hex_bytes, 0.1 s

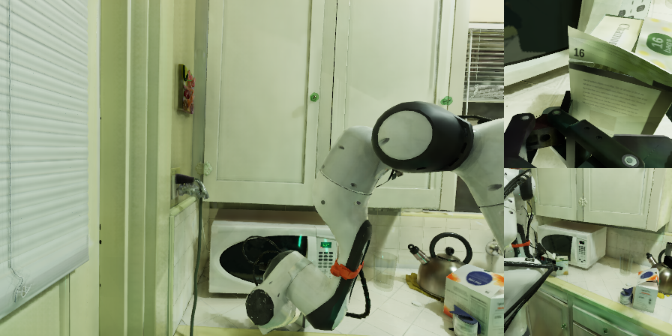R 178 460 813, 44 41 80, 87 1 -49, 89. Camera 516, 0 5 100, 100 -4 0

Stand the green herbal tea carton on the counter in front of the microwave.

800800800800800800000
